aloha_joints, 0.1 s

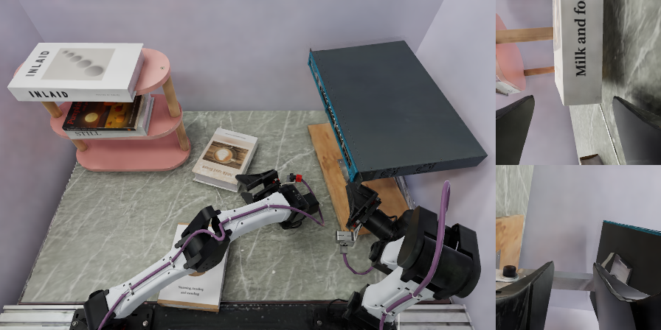R joints -32 97 12 77 -75 -111, 321 -321 139, 73 69 -3, -14 19 97, 39. L joints -61 165 147 -84 -76 -14, 372 -26 61, 83 51 -24, -18 -18 -97, 81. Camera -89 -44 844, 57 1 -82, 0 -100 -1
[-1.057, 2.875, 2.574, -1.461, -1.325, -0.247, 0.92, -0.550, 1.691, 0.201, 1.348, -1.312, -1.939, 0.45]

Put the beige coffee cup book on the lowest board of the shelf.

[-1.057, 2.863, 2.547, -1.441, -1.323, -0.245, 0.92, -0.550, 1.691, 0.201, 1.348, -1.312, -1.939, 0.45]
